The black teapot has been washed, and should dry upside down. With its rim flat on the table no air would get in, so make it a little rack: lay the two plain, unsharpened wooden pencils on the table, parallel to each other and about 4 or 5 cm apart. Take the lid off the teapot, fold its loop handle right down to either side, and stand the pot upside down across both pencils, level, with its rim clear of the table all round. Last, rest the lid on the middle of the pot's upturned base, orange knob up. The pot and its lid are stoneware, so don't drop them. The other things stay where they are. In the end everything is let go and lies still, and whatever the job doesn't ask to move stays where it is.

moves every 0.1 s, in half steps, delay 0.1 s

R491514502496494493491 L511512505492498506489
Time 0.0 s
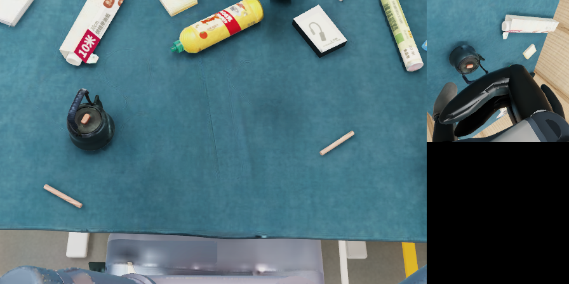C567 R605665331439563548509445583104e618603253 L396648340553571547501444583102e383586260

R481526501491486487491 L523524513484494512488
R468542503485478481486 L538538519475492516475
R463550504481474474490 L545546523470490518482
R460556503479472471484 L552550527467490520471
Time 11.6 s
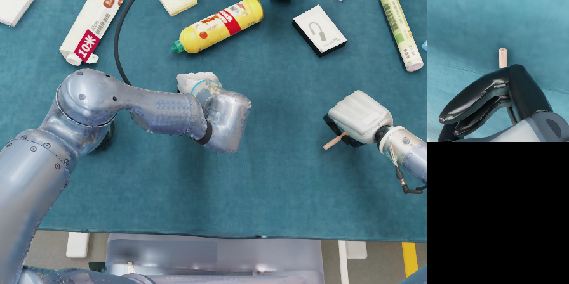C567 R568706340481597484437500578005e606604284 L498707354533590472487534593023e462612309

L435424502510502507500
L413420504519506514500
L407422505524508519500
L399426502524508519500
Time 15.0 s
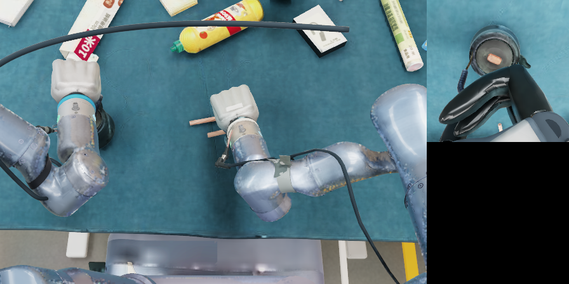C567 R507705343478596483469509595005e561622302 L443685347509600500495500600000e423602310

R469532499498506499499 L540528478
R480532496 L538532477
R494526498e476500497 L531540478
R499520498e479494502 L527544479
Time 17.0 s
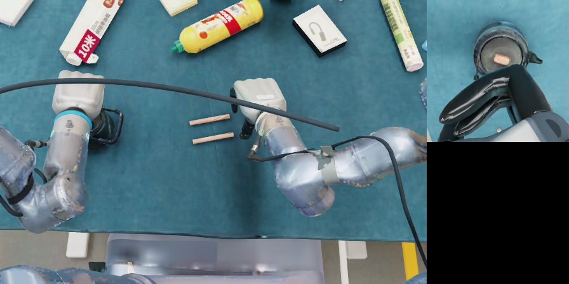C567 R517693343448584486480504598056e577611302 L441689345510600499512499599027e420602309

R599468497499514541529 L476500510500512500509
R595470496499512539521 L487500502
R574478494499508531520
R561484499500506521513
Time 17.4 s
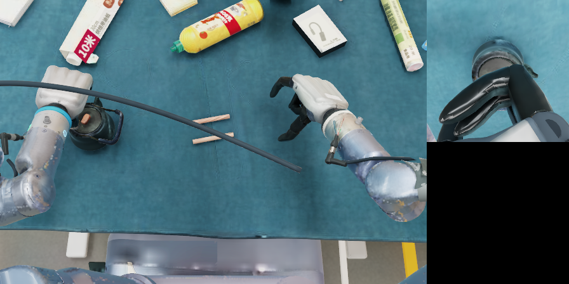C567 R535686342423563491489501599089e602606287 L436690346509600499519500598036e415597307

R529490500501502511508
R512498501
hold
hold
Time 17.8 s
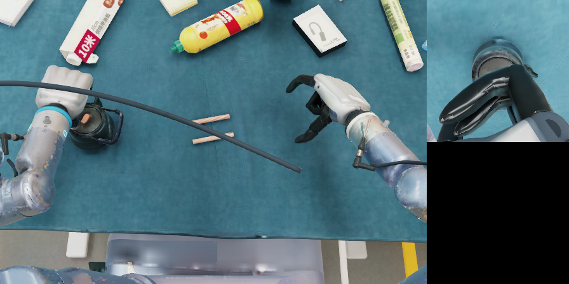C567 R540685342419557493491500600096e608604280 L436690346509600499519500598036e415598307

hold
L501514502
L501528502
L502534499
L502528499
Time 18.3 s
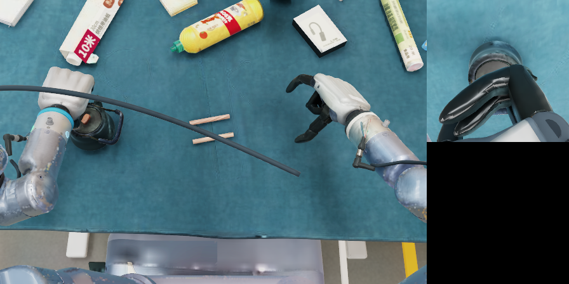C567 R540685342418557493491500600096e608604280 L436693347509600499519499598036e415600307

L501522498
L501520496
L501516496498500499492
L501512496498500499492
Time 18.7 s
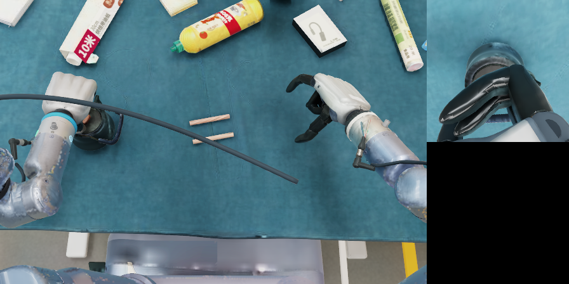C567 R540685342419557493491500600096e608604280 L436697347509600499519499598036e416603307

L501508498500500500466
L501506498500500500469
L501504498500500500483
L499504496498500499483
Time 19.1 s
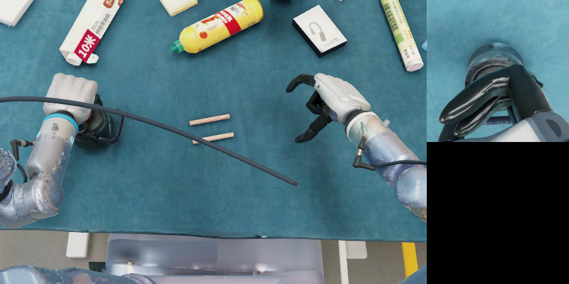C567 R540685342419557493491500600096e608604280 L436698347509600499519499598021e416604306

L499488496498500499483
L501470496
L499456502
L500450506
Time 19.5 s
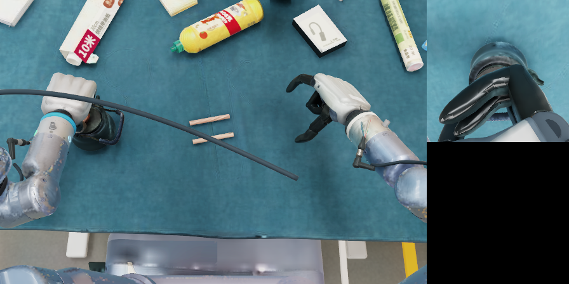C567 R540685342419557493491500600096e608604280 L436694346509600497519501598021e416601307

L498468506
L500486506
L501496502
hold
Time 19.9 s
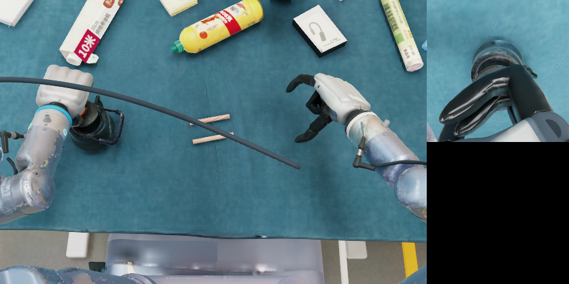C567 R540685342419557493491500600096e608604280 L436689346509600498519500598021e415596307

L501496502
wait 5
L517500521500506500490
L534500541500512500490
L557500564502518501490
L566502575500522500490
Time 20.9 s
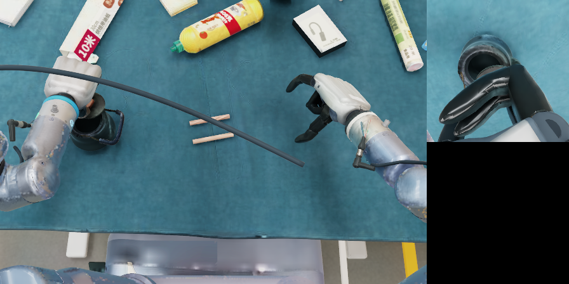C567 R540685342419557493491500600096e608604280 L440689352509600498525500597021e418595309

L573512579500526500490
L572524577498528499490
L555550553498518499490
L536568533498510501490
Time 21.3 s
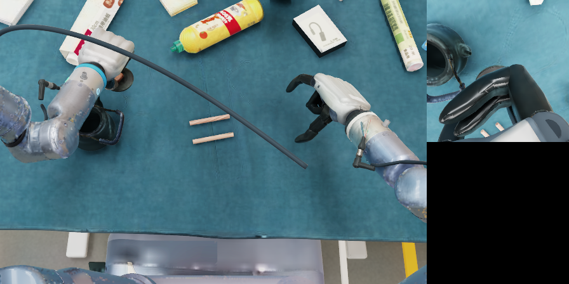C567 R540685342419557493491500600096e608604280 L453692369508600498540499592021e424595312

L521574508
L508564500
L502552494
L500542494
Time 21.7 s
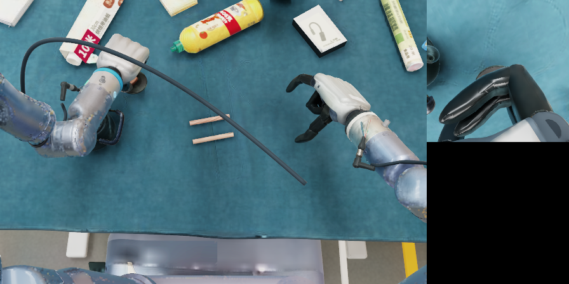C567 R540685342419557493491500600096e608604280 L457704372508600497542499591021e429605311

L499528496
L499522496
L499516496
L499514496
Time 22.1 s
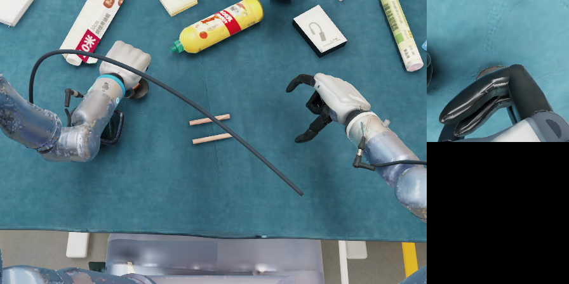C567 R540685342419557493491500600096e608604280 L457709372508600497542500591021e430610310

L499510496
L497508495
L497506495500500500525
L497504495500500500525
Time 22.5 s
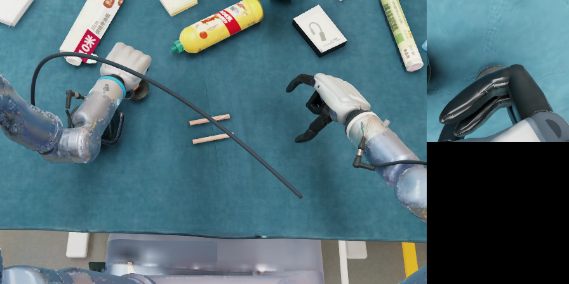C567 R540685342418557493491500600096e608604280 L457710372508600497542500591021e430611310

L499496498498500499519
L499492498498500499505
L500468500
L501450498
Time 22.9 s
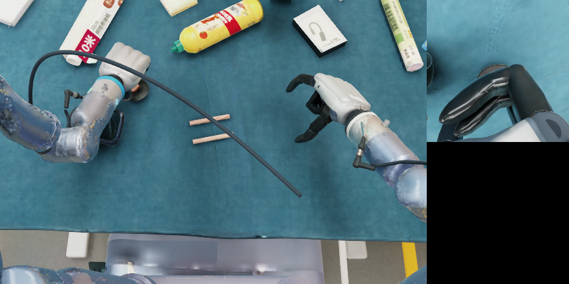C567 R540685342418557493491500600096e608604280 L457708371508600496543501590036e429608310

L491424495
L482412484
L467428470502480501522
L458452459502464501522
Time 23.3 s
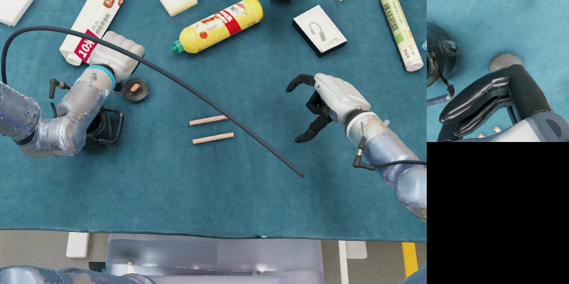C567 R540685342418557493491500600096e608604280 L454694368508600496541500591040e425597312

L449482438501456498531
L439490430502454499523
L438504426500456500528
L443504432500460500520
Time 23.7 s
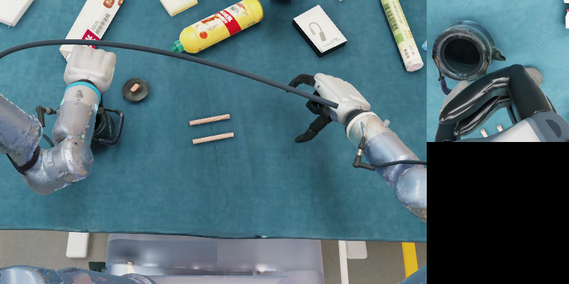C567 R540685342418557493491500600096e608604280 L444690356509600500512499599076e424597311

L457504446500468500519
L466504457498476499512
L483502479500488500508
L494502492
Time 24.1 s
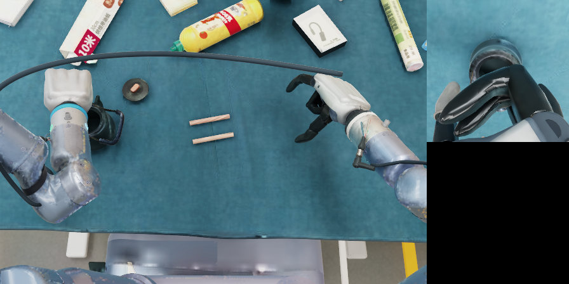C567 R540685342418557493491500600096e608604280 L436690346509600501493500600096e423603310

hold
hold
hold
L501520498
L501540498
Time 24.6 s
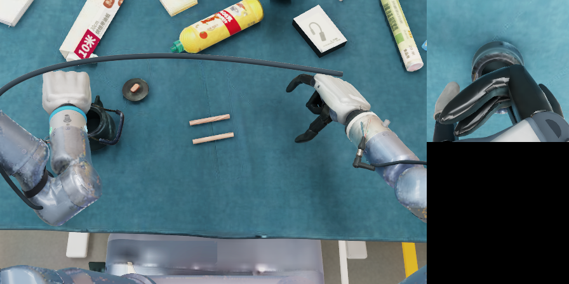C567 R540685342418557493491500600096e608604280 L436691346508600502492499600097e423605309

L502550494
L502546494
L501536496
L501528496
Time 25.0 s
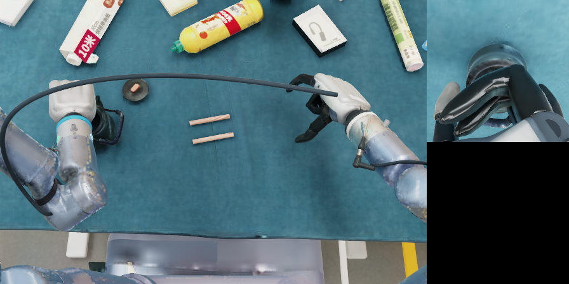C567 R540685342418557493491500600096e608604280 L436699346509600502491499600097e424611308

L501516496498500499460
L501508496498500499460
L501502498498500499460
L501502498498500499460
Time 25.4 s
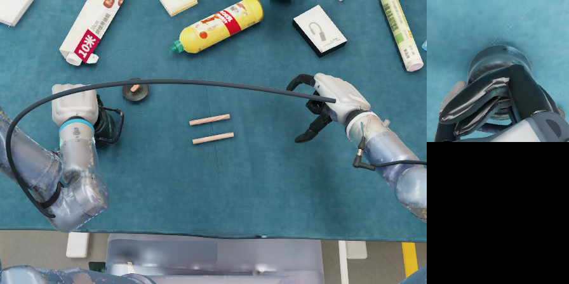C567 R540685342418557493491500600096e608604280 L436702345509600501491499600081e425613307

L501502498498500499460
L499502498500500500460
L499490498
L501476498
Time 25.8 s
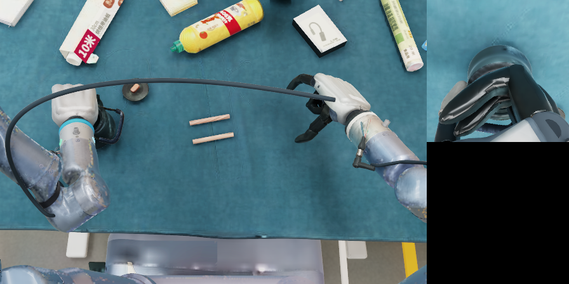C567 R540685342418557493491500600096e608604280 L436702345509600501491500600081e425612308

L499460504
L497450510
L497468510
L498486508
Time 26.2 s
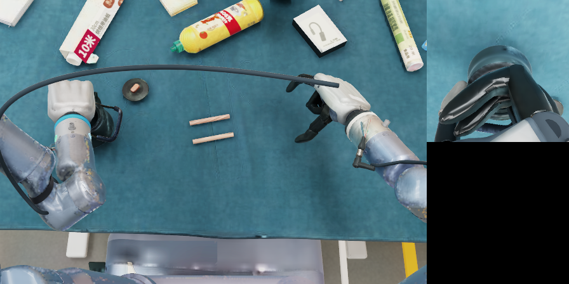C567 R540685342418557493491500600096e608604280 L436696344509600500491501600081e424608309

L499494504
L498494506
L498494506
L498494506
L501496504
L501496504
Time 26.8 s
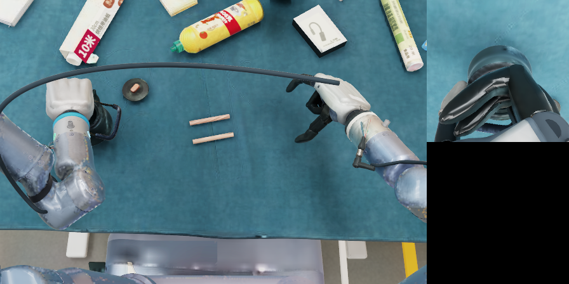C567 R540685342418557493491500600096e608604280 L436695345509600501491500600081e423607309

hold
hold
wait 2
R496496501499502504500 L510494501501502488490
R489492503500502508500 L522488502502504478490
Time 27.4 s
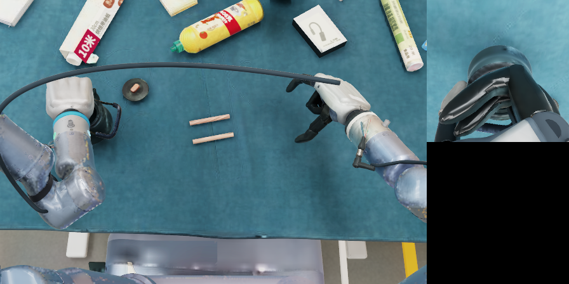C567 R540685342418557493491500600097e608604280 L437694345511599501491499600081e423607309

R484490504499502512500 L531482501503506468490
R482490503499502512500 L540478499505506460490
R482488505499502512500 L542474499506506456490
R479486507500502515500 L544474500505508454490
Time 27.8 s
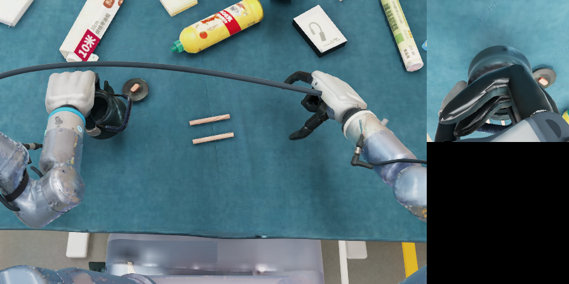C567 R537683343414550494493501600097e608605280 L444690346536593505494497600081e416602306

R477484508500502515500 L544474500506510452490
R475484507499502516500 L544474498507510452490
R471482508499502518500 L544476498507508454490
R471482508499502518500 L546476499505508454490
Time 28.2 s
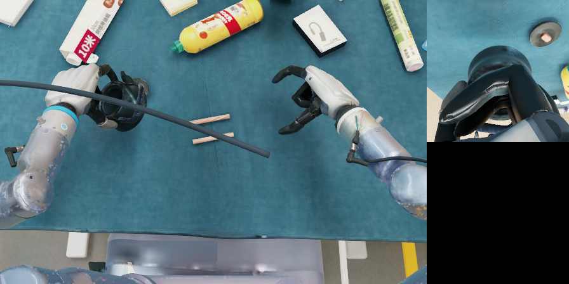C567 R532679344408540495494500600097e608608279 L454683347566575507498493600081e407600301

R471480508499504518500 L548474499505508454490
R471480508499504518500 L548472501507510454490
R471480508496504520500 L549474502507510454490
R473482509498502520500 L551476498507508454490
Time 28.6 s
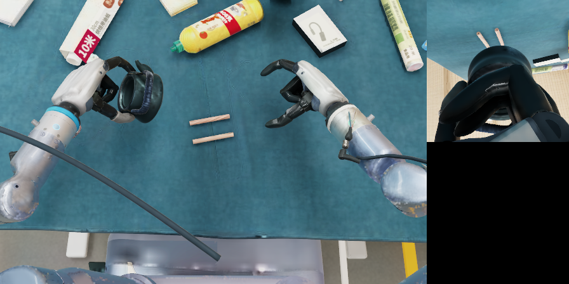C567 R526675346404527496497501600097e607611279 L463677348588547506500488599081e402603296

R471484508499502518500 L552476498507508452490
R471486508499504518500 L552476498507508452490
R467484507499504518500 L550476500506508456490
R467486505499502518500 L548474499506508456490
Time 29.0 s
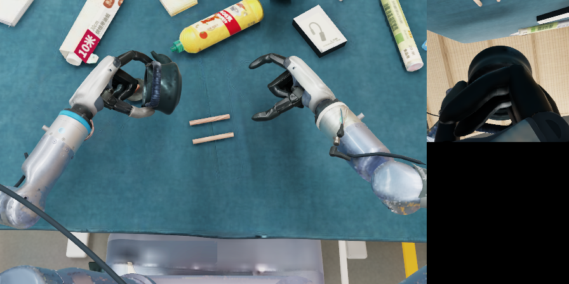C567 R519672347401513498499502600097e605615278 L473672349599515502500483599081e403612292

R467486505499502518500 L537478500506506464490
R469490506499504518500 L532486499506504473490
R440488506499502510500 L517492499502502486490
R415486507 L507498498
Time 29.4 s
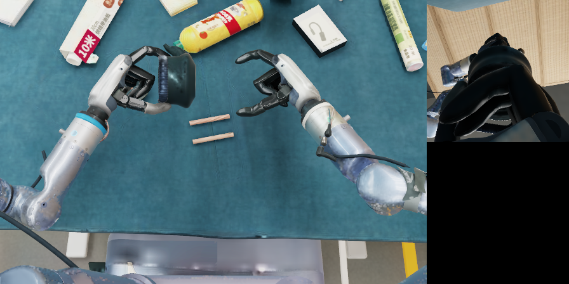C567 R512670348400502500500503600097e601621279 L480668349600492498500479598081e407620291

R406484502
R419494500
R437500501
R449500502
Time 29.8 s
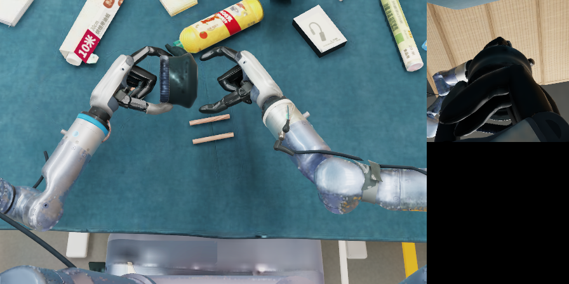C567 R496668349400501500500503600097e591626286 L481668349600491498500479598081e407620291

R466498503
R477498502
R491500502500502500460
R498500501500500500460
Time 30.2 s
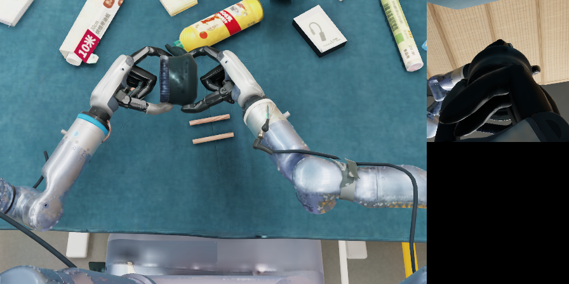C567 R489668349400500500500503600093e586628289 L481668349600491498500480598081e407620291

R502500501500500500460
R502500501500500500460
R502500501500500500460
hold
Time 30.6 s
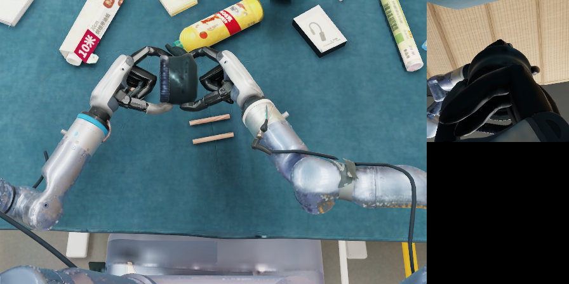C567 R489668349400500500500503600090e585628289 L481668349600491498500480598081e407620291

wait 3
L500500500502500501526
L500500500502500501526
L500500500500500500521
L501504498500500500506
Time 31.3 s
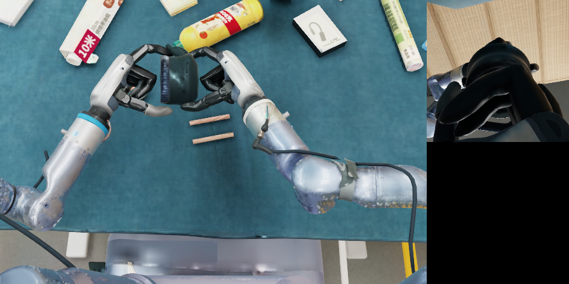C567 R489668349400500500500503600090e585628289 L481667349600491498500479598095e407621291

hold
hold
hold
L471500500
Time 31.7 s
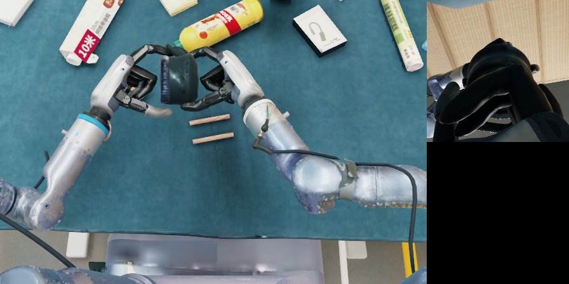C567 R489668349400500500500503600090e586628289 L481668349600491498500479598097e407620291

L444500501
R521504500 L419510508502500509500
R542510499501498496490 L416516509502502515500
R537514500511490482490 L440526514503504532494
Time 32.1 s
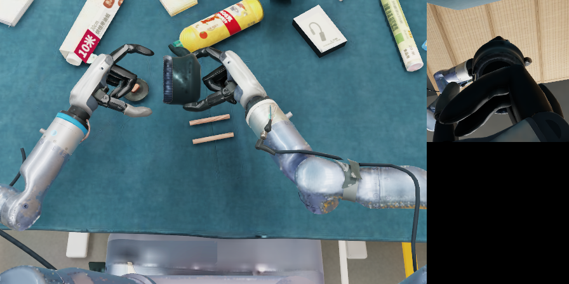C567 R492669349400501500500503600090e587627288 L469668350600493498500479598097e404617290

R519512499520480473490 L470532518504504545494
R506516500524474465490 L490532522505506547490
R506520500525474463490 L490536526505506549491
R504520499525474463490 L492538527503506549489
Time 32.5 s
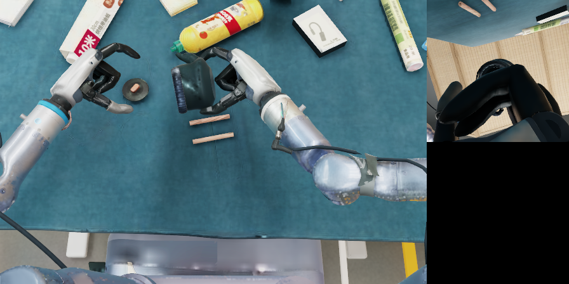C567 R496672349403521488486491599090e591622290 L463675354597524495511476597089e402610293

R504522499525474463490 L492536527503506549493
R504522501525476463490 L492536527505506549490
R504522501525476463490 L492538527505506547493e515480521
R504522501523474463490 L495538526503504547490e519484522
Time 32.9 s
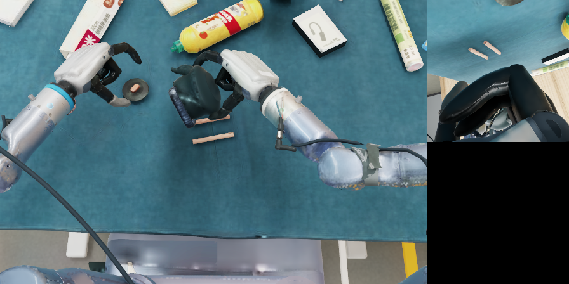C567 R498677349413545479468482593090e590617293 L461682358584554493522478595076e404604298

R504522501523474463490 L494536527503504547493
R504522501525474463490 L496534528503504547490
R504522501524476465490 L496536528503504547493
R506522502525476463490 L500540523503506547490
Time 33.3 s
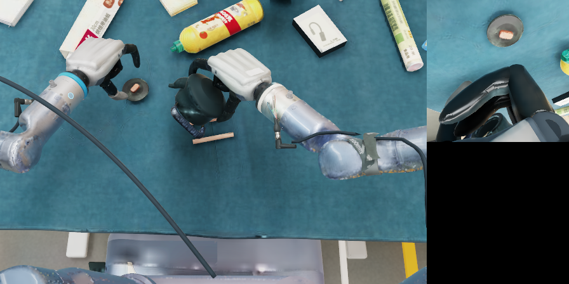C567 R499682349436573476444478580090e587611299 L458691365555583494533485593060e411601304

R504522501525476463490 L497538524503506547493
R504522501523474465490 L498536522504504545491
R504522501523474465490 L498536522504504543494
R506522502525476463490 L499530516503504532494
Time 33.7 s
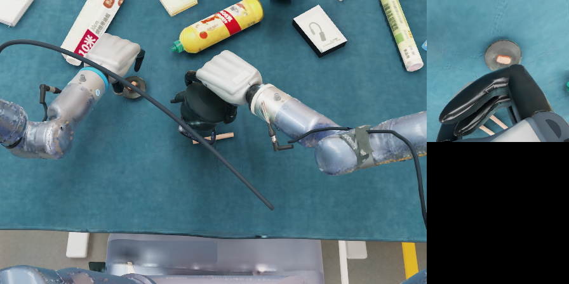C567 R500687350461590481426482565090e582606302 L457698370523597495541495591045e421601310

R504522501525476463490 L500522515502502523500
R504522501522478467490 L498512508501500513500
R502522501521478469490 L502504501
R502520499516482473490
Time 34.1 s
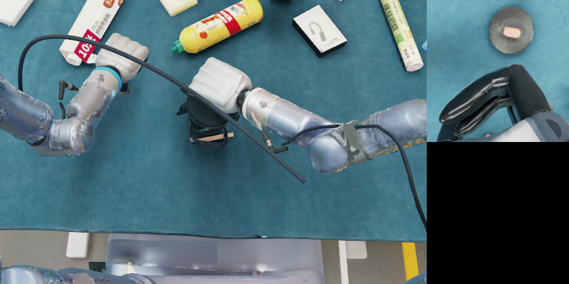C567 R501691350488599493413493548090e576603306 L457702372509600496542500591041e428603312

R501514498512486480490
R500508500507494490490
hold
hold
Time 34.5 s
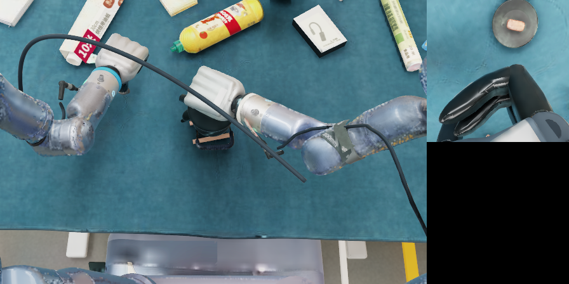C567 R502693350500600500409500541090e572602307 L457702372509600496542500591040e428603312

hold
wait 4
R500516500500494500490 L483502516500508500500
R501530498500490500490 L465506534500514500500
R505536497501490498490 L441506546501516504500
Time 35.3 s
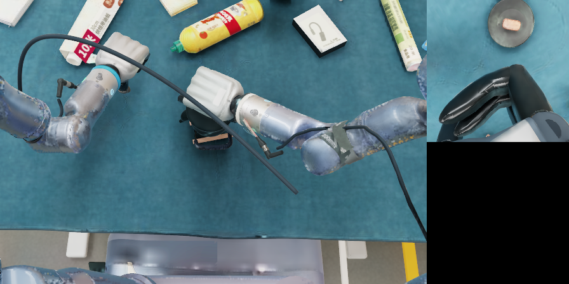C567 R501695350499600500408499539090e572603307 L456702374510599496545499589040e427604311

R503530497501490498490 L439508547501518504500
R502520499 L444512542499518504500
R502516501 L451518532498518506500
R502512501 L473530513498512506500
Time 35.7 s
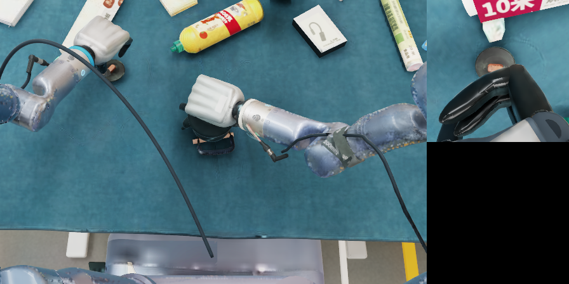C567 R501700350500600501406500534090e572607306 L445703384510599495554498584040e423607309

R502510499 L485536502501506504500
R502508499 L497532495
R502506499 L497522497
R502502501498500499515 L498512499499500502493
